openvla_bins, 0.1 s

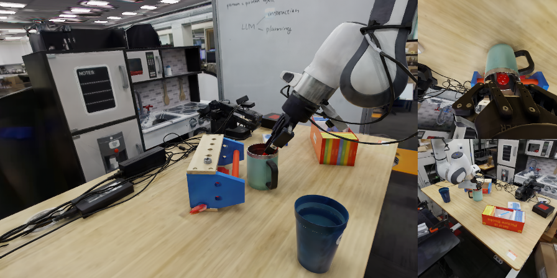R 173 24 647, -42 77 49, -24 42 -87, 37. Camera 386, -6 -93 -36

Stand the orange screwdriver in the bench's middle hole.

128 128 128 128 128 128 105
